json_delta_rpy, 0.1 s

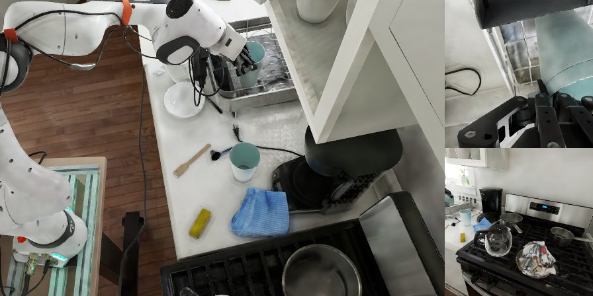R 607 409 199, 56 11 -82, -1 99 13, 6. Camera 473 -337 1136, 3 45 -89, 100 -6 0

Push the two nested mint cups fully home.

{"arm": {"position": {"x": 0.1, "y": -0.5, "z": -2.3}, "grip": 0.00}}
